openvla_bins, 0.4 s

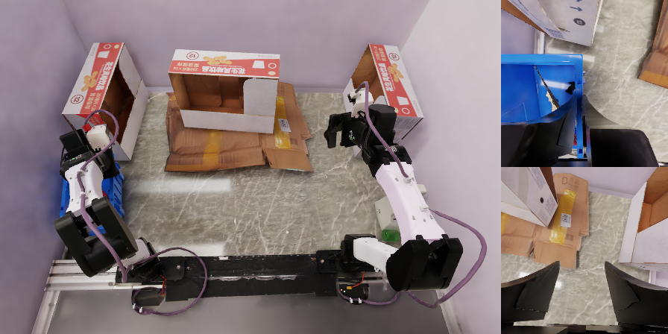R 272 -114 894, -24 -49 84, 97 -20 16, 83. L -447 10 937, -15 -11 98, 98 -17 13, 12. Camera 943, 4 -50 -86

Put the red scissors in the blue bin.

128 128 128 128 128 128 255 140 133 125 126 137 143 0
